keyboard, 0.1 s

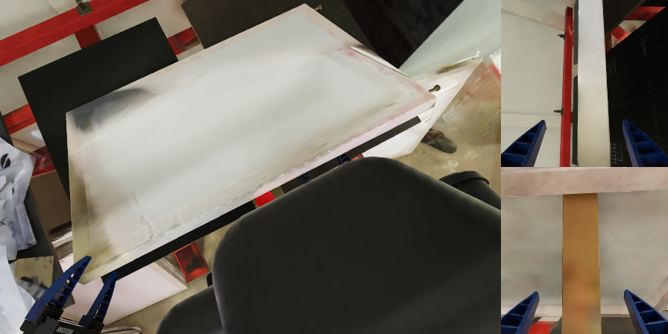R 152 662 141, -44 -51 74, 86 -1 51, 75. L -250 523 -77, 30 37 88, 23 87 -44, 67. Camera 767, 0 98 18, 100 0 0

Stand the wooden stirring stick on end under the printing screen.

R> d2 s4 L> a3 r2 s5
